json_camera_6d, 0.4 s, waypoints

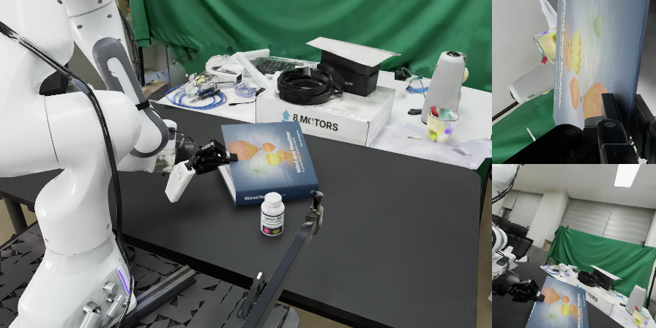R -38 -13 1176, 89 5 46, -41 55 73, 9. Camera 717, 0 -85 -52
{"arm": {"position": [-0.038, -0.013, 1.176], "rotation": [0.215, 0.837, -0.503, -0.408, 0.545, 0.732], "gripper": 0.009}}

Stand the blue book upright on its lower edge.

{"arm": {"position": [0.006, -0.082, 1.161], "rotation": [0.110, 0.757, -0.644, -0.540, 0.590, 0.600], "gripper": 0.000}}
